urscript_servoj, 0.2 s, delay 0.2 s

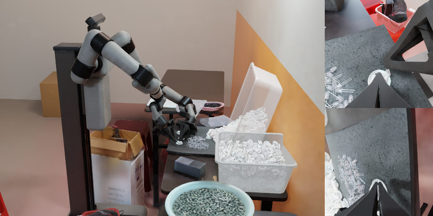R joints -61 11 -99 -92 -89 -64 -75, 372 -45 36, 63 -32 -71, -71 12 -69, 1. L joints -23 24 -40 -74 3 -14 -79, 399 -26 34, -39 -76 -52, -90 44 3, 0. Camera 471 -1757 830, -9 94 -34, 100 9 0
servoj([-1.0656, 0.1837, -1.7236, -1.6141, -1.5575, -1.1226, -1.3082]) # right
rq_move(251) # right
servoj([-0.4025, 0.4268, -0.6895, -1.2936, 0.0460, -0.2530, -1.3804]) # left
rq_move(255) # left

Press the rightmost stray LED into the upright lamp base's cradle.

servoj([-1.0559, 0.1776, -1.7242, -1.6057, -1.5702, -1.1205, -1.3014]) # right
rq_move(255) # right
servoj([-0.4037, 0.4278, -0.6973, -1.2933, 0.0438, -0.2328, -1.3791]) # left
